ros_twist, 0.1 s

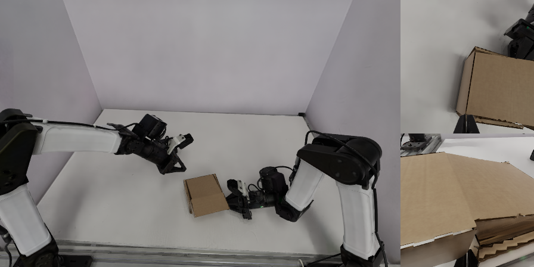R 206 -75 28, 1 95 -32, 100 -2 -3, 0. L 287 65 114, 13 -68 -72, -86 -44 26, 0. Camera -172 1 675, 75 1 -66, 2 -100 1

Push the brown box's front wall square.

right_twist: {linear: {x: 0.019, y: 0.008, z: 0.003}, angular: {x: 0.00, y: 0.00, z: 0.00}}
right_gripper: {position: 0.000}
left_twist: {linear: {x: 0.036, y: -0.005, z: 0.007}, angular: {x: -0.01, y: 0.10, z: 0.07}}
left_gripper: {position: 0.000}
